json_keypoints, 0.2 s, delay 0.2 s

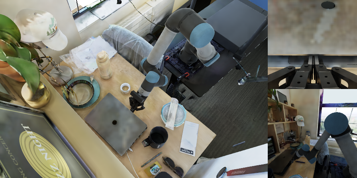R 657 58 54, 64 6 -76, 9 -100 0, 1. Camera 935 387 1208, -30 -34 -89, -75 67 0
{"arm": {"points": [579.7, 50.9, 145.1, 656.0, 68.5, 53.6, 658.0, 47.5, 53.7]}}

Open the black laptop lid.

{"arm": {"points": [578.2, 48.9, 180.5, 662.5, 66.7, 96.4, 664.4, 46.8, 96.4]}}
